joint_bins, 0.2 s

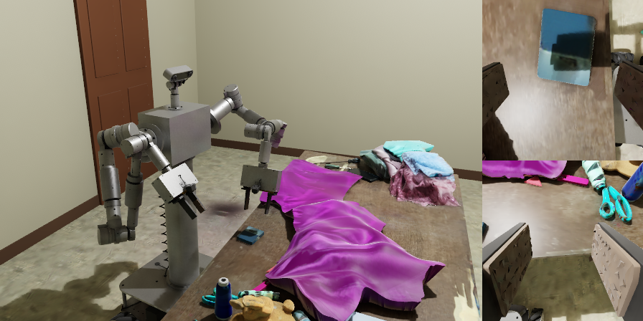R joints 115 -86 -44 -137 35 126 -1, 477 -449 202, 67 5 -74, 8 -100 1, 42. L joints -2 105 -41 -55 -74 79 8, 539 -156 106, 3 -34 -94, -100 -9 0, 78. Torso joints 114. Base. Camera 1265 -1451 846, -49 80 -34, 85 52 0

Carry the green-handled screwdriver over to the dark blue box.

128 128 128 128 128 128 128 131 137 106 124 90 132 141 96 255 128 128 128 128
